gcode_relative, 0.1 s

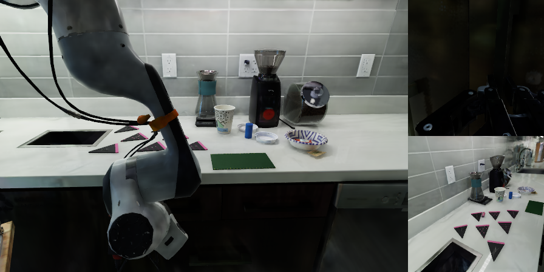R 471 84 -119, 45 68 -58, 31 49 82, 17. Camera 261 -426 351, 53 76 -38, 82 -58 0

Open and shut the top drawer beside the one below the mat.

G91 G1 X0.0 Y0.0 Z0.0 A0.0 B0.0 C0.0 S41.7
